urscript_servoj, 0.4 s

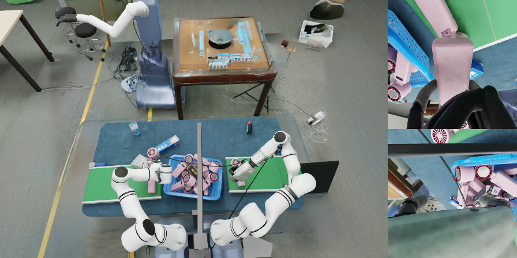R joints 37 -65 86 -67 136 112 -343, 306 -215 299, 59 27 -76, -76 51 -41, 81, tips -1 79 138, -12 147 155, -14 79 84, -31 80 76, -48 86 70. L joints -67 -80 -40 -102 -43 107 49, 422 275 177, 39 -34 -86, 53 84 -9, 45, tips 16 87 129, 34 131 146, 27 79 92, 41 82 81, 57 89 63. Camera -125 12 1394, 54 -3 -84, -8 -100 -2
servoj([0.6418, -1.1301, 1.4966, -1.1623, 2.3696, 1.9554, -5.9799]) # right
rq_move(60) # right
set_thumb([-0.001, 0.079, 0.138]) # right
set_index([-0.012, 0.147, 0.155]) # right
set_middle([-0.014, 0.079, 0.084]) # right
set_ring([-0.031, 0.080, 0.076]) # right
set_little([-0.048, 0.086, 0.070]) # right
servoj([-1.1656, -1.4044, -0.7017, -1.7819, -0.7461, 1.8682, 0.8537]) # left
rq_move(148) # left
set_thumb([0.016, 0.087, 0.129]) # left
set_index([0.034, 0.131, 0.146]) # left
set_middle([0.027, 0.079, 0.092]) # left
set_ring([0.041, 0.082, 0.081]) # left
set_little([0.057, 0.089, 0.063]) # left

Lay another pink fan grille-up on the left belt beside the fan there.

rq_move(43) # right
set_thumb([-0.001, 0.079, 0.137]) # right
set_index([-0.012, 0.146, 0.155]) # right
servoj([-1.1660, -1.6111, -0.6796, -1.3867, -0.8308, 1.9814, 0.7835]) # left
rq_move(255) # left
set_index([0.034, 0.130, 0.146]) # left
